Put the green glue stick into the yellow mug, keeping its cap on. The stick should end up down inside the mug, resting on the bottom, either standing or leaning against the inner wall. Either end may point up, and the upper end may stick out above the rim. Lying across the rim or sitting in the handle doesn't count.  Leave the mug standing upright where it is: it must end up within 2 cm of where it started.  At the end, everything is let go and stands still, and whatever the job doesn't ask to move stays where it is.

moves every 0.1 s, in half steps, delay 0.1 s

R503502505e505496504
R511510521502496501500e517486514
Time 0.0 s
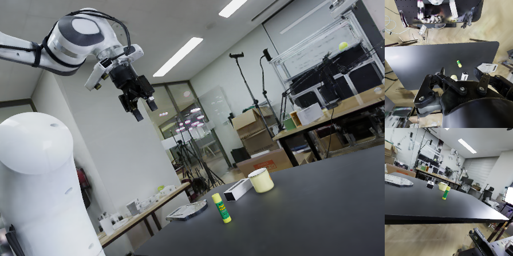C497 R478471420508599514433494574085e399409315

R523524546502492501500e541472529
R538540578504488501500e566454552
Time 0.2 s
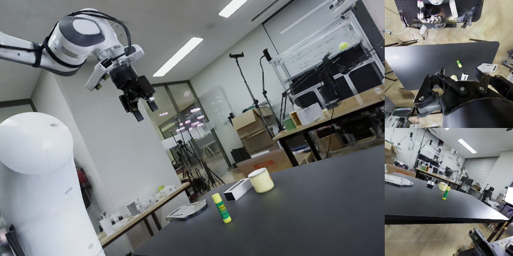C497 R478471421508599514433494574085e400409316

R547560608506484502500e593442576
R557582631505480504500e618436603
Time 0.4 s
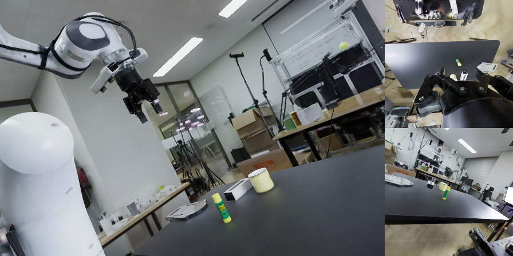C497 R481474426508598516431494573085e403406319

R562606648505476504500e635436629
R565628657503476502500e646446655
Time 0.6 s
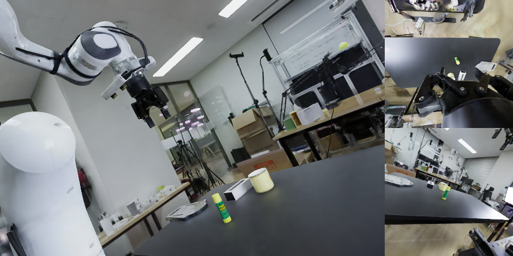C497 R484480434507598518428493569085e410402325

R562652661502476501500e650462676
R556672656498476499500e646484690
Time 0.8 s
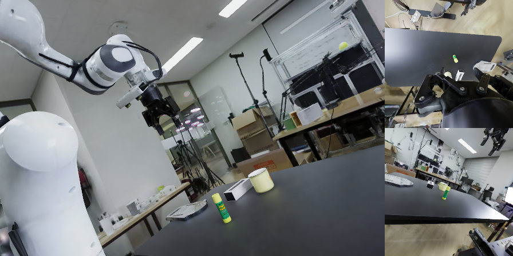C497 R488489445506598520425491565085e419398334

R549688648498474496500e635506700
R543698633498474493500e620528701
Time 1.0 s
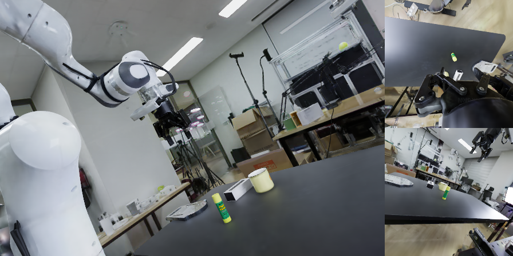C497 R491502455505598521421491561085e429397347

R537700615497476490500e603548693
R529692596497476488500e584562678
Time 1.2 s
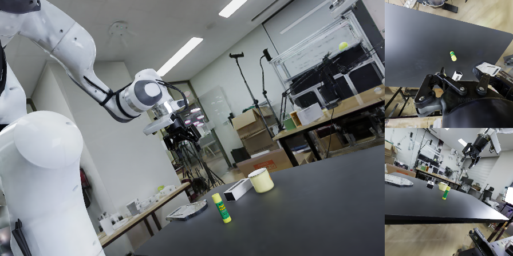C497 R493517464505598520418492557085e437398360

R524676577497478488500e565568660
R519650560497480488500e548568634
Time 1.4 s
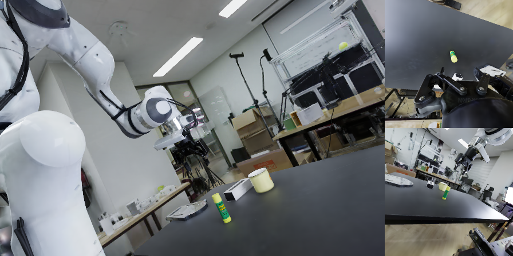C497 R494532470506598520415494553085e444402373

R517616546499484489500e533560604
R517576534500488490500e519544570
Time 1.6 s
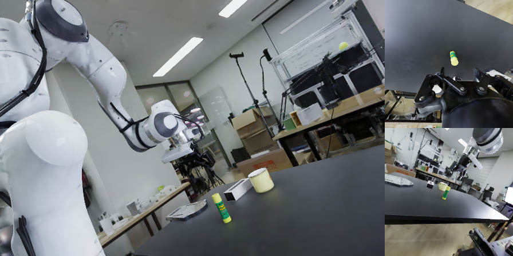C497 R494544473507598519413497549085e447407382

R517536524501490493500e509526540
R515508517502492494500
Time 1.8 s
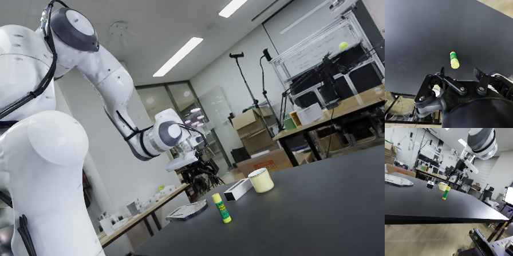C497 R494551475508598519412498547085e449410388

R513494513502494494500
R513490510501496496500
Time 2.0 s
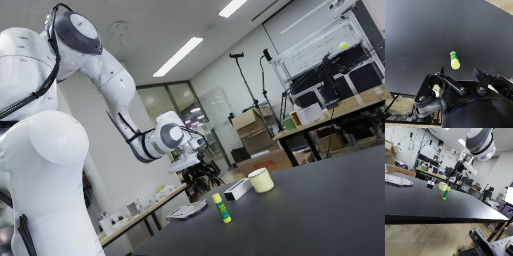C497 R495552476508598519411499546085e450411389

R509492507
R508492506
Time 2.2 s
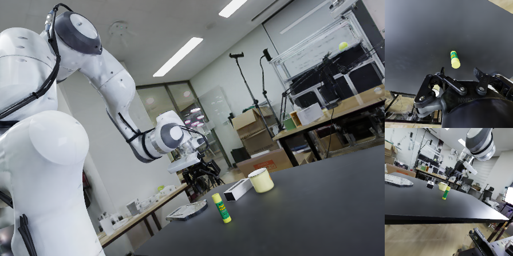C497 R495552476509598519411499546085e449411389

R505494504
R503498502
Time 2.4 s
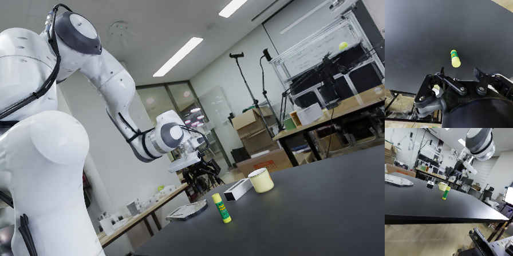C497 R496551477509598519411500546085e449411389

hold
hold
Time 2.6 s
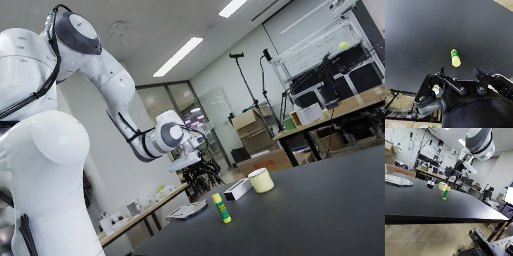C497 R496551477510598519411500545085e449411390

hold
hold
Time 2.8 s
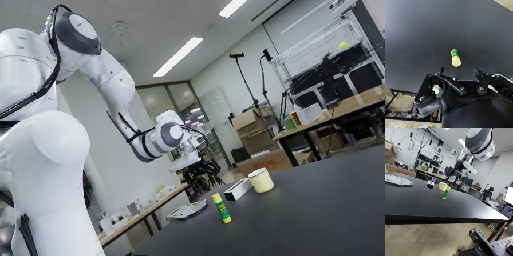C497 R496551477510598519411500545085e449411390

R499526494
R499550492
R501570493
R502574494
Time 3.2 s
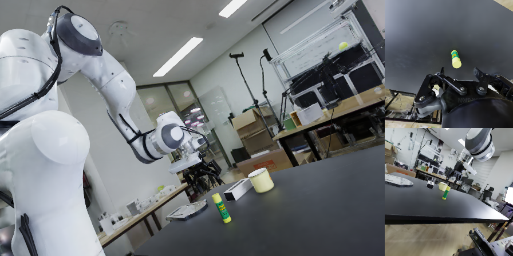C497 R496554476510598519411501545085e450412391

R501568498
R500556503
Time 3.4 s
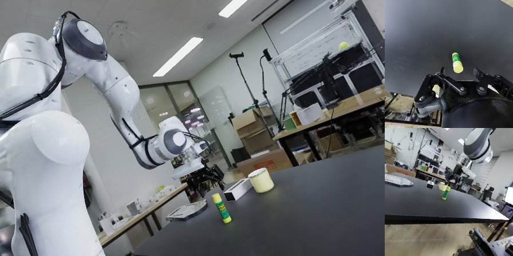C497 R496559475510598518410502544085e451415394

R501536506
R501528508506502502500
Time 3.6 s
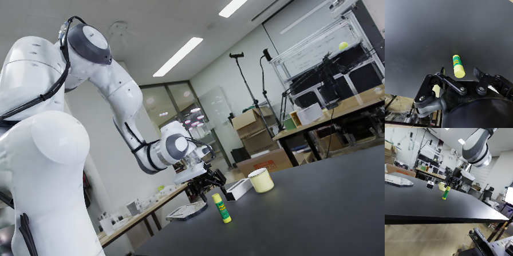C497 R496563474511598517410502544085e452417396

R501522508506502502500
R499520507505502504500
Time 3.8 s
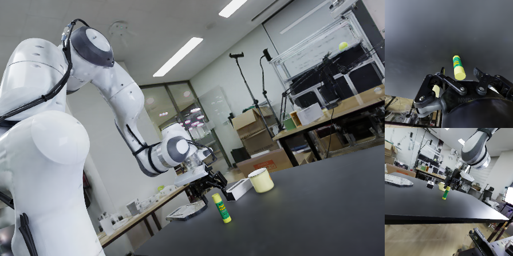C497 R496565475511598518410502544085e452418398

R499522507505502504500
R499522507505504504500
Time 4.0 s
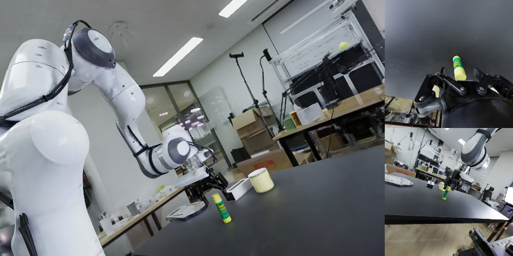C497 R496567475511598518410502544085e453419398

R499524507505504504500
R499518507503504502500
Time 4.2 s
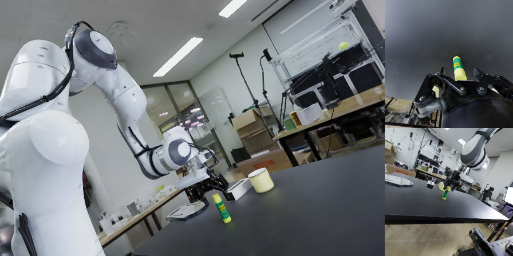C497 R496568475511598518410502544085e453420399

R499512507
R499506507505504504500
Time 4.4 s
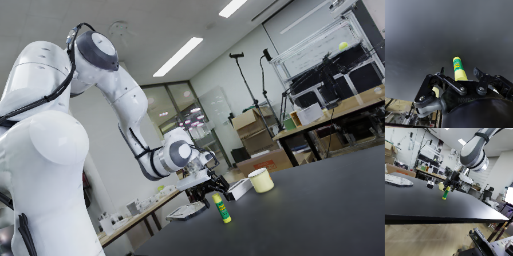C497 R496569475511598518410502544085e454420400

R498504506505504504500
R498502506505504504500
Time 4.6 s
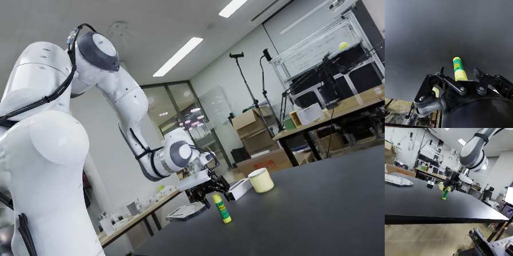C497 R496570475511598518410502544085e454421400

R499502504
hold
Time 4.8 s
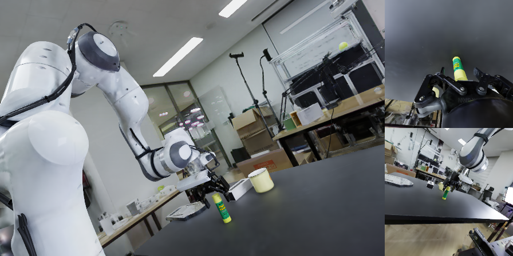C497 R496570475510598519411501545085e454421400

hold
hold
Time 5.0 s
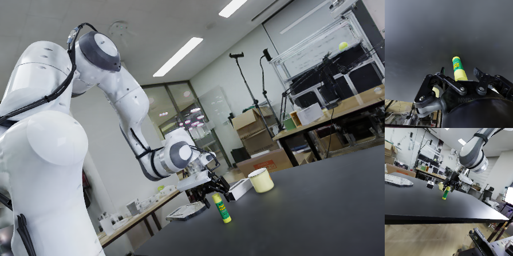C497 R496570475510598519411500545085e455421400

hold
hold
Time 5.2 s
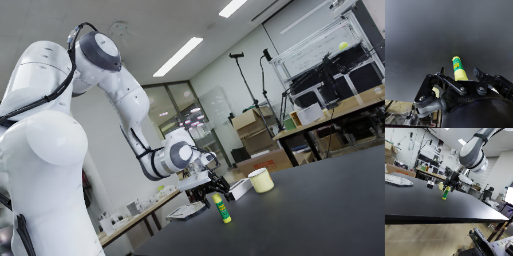C497 R496570476510598520411500545085e455421400

hold
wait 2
R498500499500500500460
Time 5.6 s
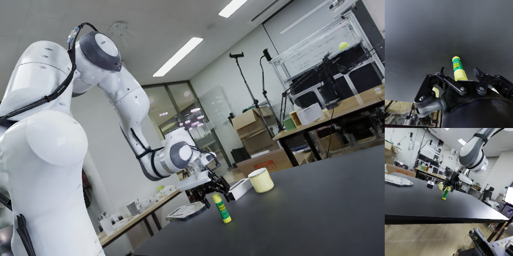C497 R496570476510598520411500545085e455421400

R498500499500500500460
R500500497500500500460
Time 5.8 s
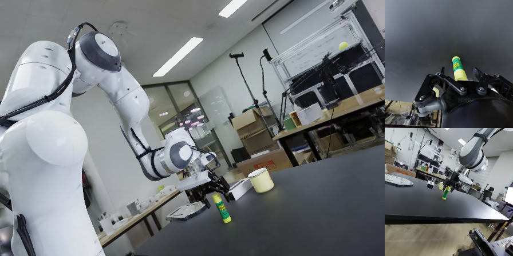C497 R496570476510598520411500545079e455421400

R500500497500500500460
R500500497500500500460
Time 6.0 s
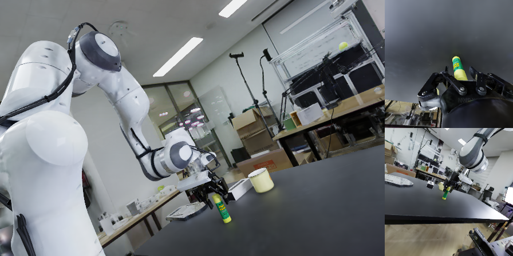C497 R496570476510598520411500545060e455421400

R500500497500500500460
R498500499500500500460
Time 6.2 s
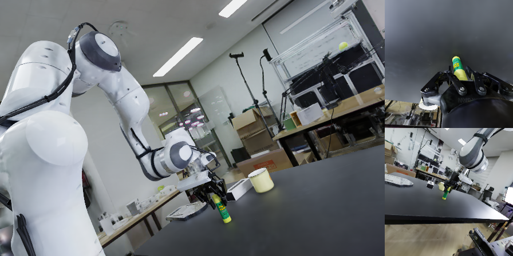C497 R496570476510598520411500545041e455421400

R498500499500500500464
R500500497500500500470
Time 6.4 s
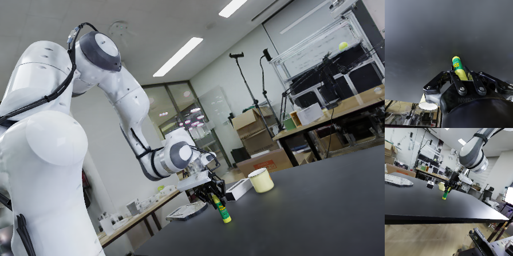C497 R496570476510598520411500545031e455421400

R500500497500500500470
R500500497500500500470
